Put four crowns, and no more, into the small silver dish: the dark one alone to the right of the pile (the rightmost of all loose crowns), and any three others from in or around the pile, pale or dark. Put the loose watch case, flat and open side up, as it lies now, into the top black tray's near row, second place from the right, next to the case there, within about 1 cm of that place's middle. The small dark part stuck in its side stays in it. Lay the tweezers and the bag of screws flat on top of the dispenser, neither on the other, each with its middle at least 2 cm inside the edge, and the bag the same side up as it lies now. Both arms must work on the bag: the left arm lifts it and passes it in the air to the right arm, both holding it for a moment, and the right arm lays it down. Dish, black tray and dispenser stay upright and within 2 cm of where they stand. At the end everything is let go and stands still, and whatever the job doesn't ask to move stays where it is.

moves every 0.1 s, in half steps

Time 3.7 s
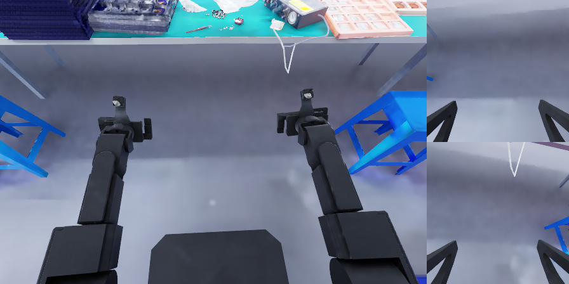C560 R568622356505553585598483505099e581600239 L431625348486554583599513508099e433601230

R500486500e500486500 L500486500e500486500 B500500502
R498474498e498472498 L502470502e502472502
R498460498e498458500 L502456502e502458502
R498448498e500448500 L502446502e502448502
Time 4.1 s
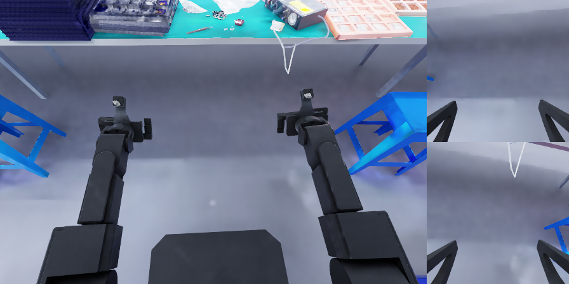C560 R568622356505553585598483505099e581600239 L431624348486554583599513508099e433601230

R498440498e500438500 L500438502e500438502
R498432500e498432500 L500430500e500430500
R496426500e498424500 L500422500e502424500
R498420500e498416498 L502412504e502416500
